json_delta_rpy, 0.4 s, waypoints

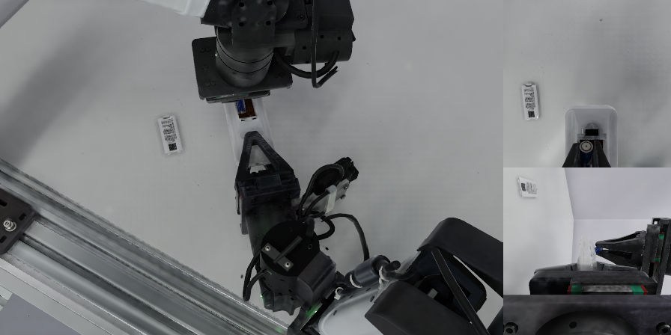R 211 84 97, 76 65 -1, 1 0 100, 22. L 267 138 124, 28 24 -93, 63 -78 -1, 9. Camera -101 -81 703, 42 23 -88, 49 -87 1

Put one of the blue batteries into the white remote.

{"right": {"position": {"x": 0.0, "y": 0.0, "z": -0.3}, "grip": 0.00}, "left": {"position": {"x": -2.5, "y": -1.7, "z": -5.1}, "rotation": {"roll": 0.1, "pitch": 0.6, "yaw": 0.7}, "grip": 0.00}}
